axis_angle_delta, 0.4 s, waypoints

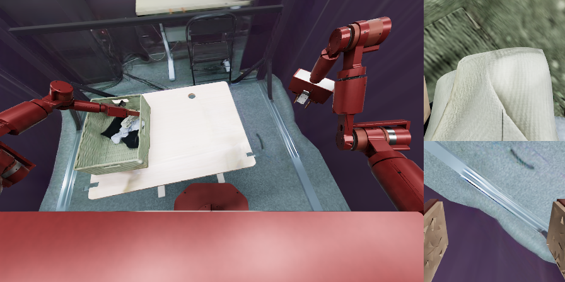R 511 -401 202, 10 -23 -97, 67 74 -11, 46. L 565 418 54, 34 -66 -67, -54 -72 44, 63. Base. Head 0 64. Camera 80 -2 701, 43 0 -90, 0 -100 0

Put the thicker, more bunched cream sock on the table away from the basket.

right position: 0.0 0.0 0.0; rotation: -0.61 -0.62 -0.50 0.1; gripper: 4.6
left position: 0.1 -0.3 -0.3; rotation: 0.40 0.90 -0.19 0.6; gripper: 6.3
base: 0.0 0.0 0.0
